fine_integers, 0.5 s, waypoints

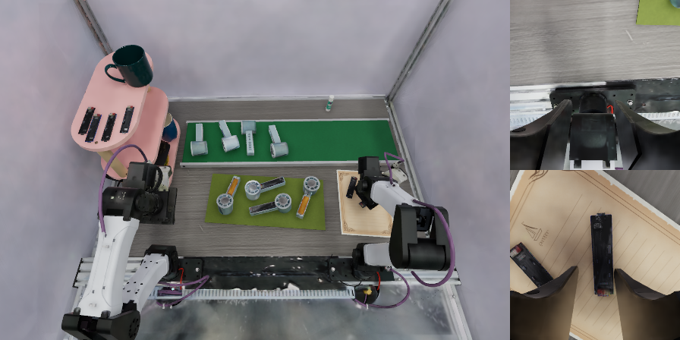R 249 -379 31, 31 -52 -80, -87 -49 -3, 39. L 116 298 185, 34 -2 -94, -5 -100 0, 46. Camera -166 16 966, 49 2 -87, 0 -100 -2
24898,-37886,3062,23410,-13915,8043,3926,11590,29755,18520,30834,-729,5368,4577

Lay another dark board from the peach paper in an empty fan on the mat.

24929,-38988,2741,22761,-13829,8064,4016,11619,29791,18576,30841,-789,5375,4580
